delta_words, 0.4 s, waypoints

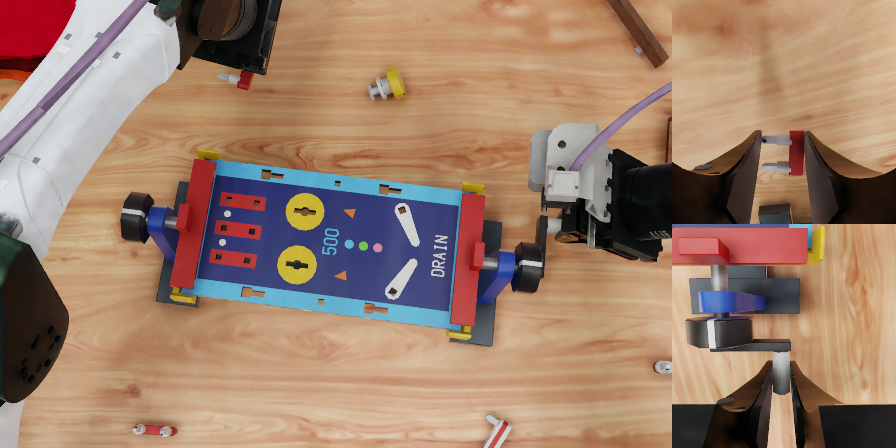R 206 646 158, -64 77 9, 12 -1 99, 13. L -100 685 358, 12 88 45, 96 1 -27, 34. Camera 755, 0 97 24, 100 0 0

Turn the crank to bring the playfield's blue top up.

R tipaway 0 close 7 L right 53 up 17 near 38 tipaway 2 cw 2 tipright 1 close 34
